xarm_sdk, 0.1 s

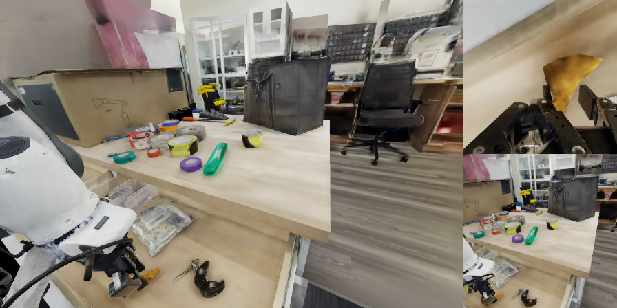R 358 -298 -114, 16 -10 -98, 51 86 0, 37. Camera 269 -600 281, 79 42 -44, 43 -90 -7
arm.set_servo_cartesian([357.9, -298.2, -114.3, -179.9, 11.0, 149.6])
arm.set_gripper_position(353)

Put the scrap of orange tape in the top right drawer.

arm.set_servo_cartesian([372.7, -311.7, -123.9, -179.9, 12.9, 148.1])
arm.set_gripper_position(0)
